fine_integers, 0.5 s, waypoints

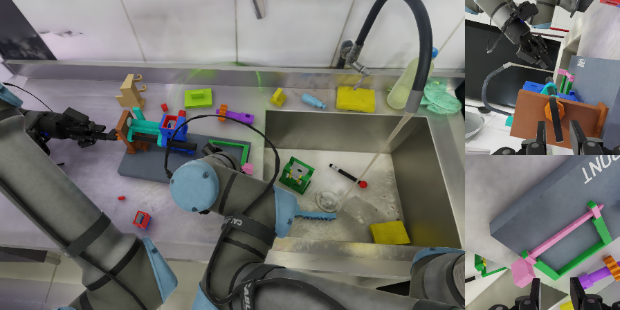R 409 67 358, 56 -9 -82, 58 76 31, 32. L 487 441 342, -10 -99 0, -26 3 -97, 25. Camera 73 10 1020, 47 8 -88, 9 -100 -4
40893,6689,35759,9149,23789,1647,3237,48722,44140,34196,1593,-20528,20205,2547

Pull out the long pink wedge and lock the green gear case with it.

38414,2860,33159,1117,22276,-617,3245,48704,44069,34087,1576,-20545,20194,2565
